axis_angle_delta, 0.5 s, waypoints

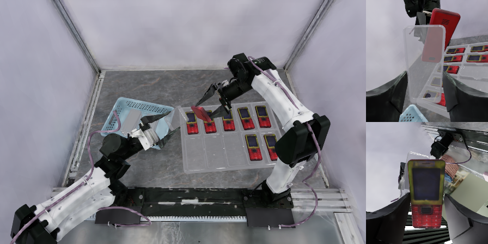R 260 -36 295, -21 81 -55, -59 -56 -59, 55. L 211 77 295, 47 -85 24, -73 -52 -44, 60. Camera -111 18 857, 50 3 -87, 1 -100 -3

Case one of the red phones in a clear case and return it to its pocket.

right position: -1.8 3.2 3.4; rotation: 0.61 0.79 -0.06 11.3; gripper: 4.0
left position: -1.2 -2.0 3.4; rotation: -0.32 -0.89 -0.32 13.9; gripper: 4.4
